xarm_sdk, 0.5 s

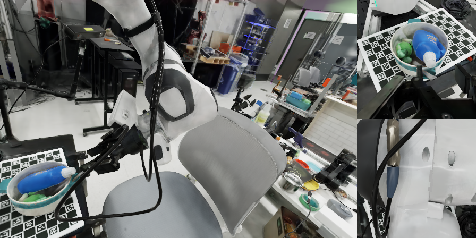R 347 -36 304, -73 30 -62, 38 92 0, 49. Camera 312 -400 657, 54 69 -49, 84 -50 22
arm.set_servo_cartesian([347.3, -35.5, 303.6, 179.7, -52.0, 157.7])
arm.set_gripper_position(471)

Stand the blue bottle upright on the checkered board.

arm.set_servo_cartesian([342.9, -34.9, 299.8, 179.8, -55.2, 157.7])
arm.set_gripper_position(463)
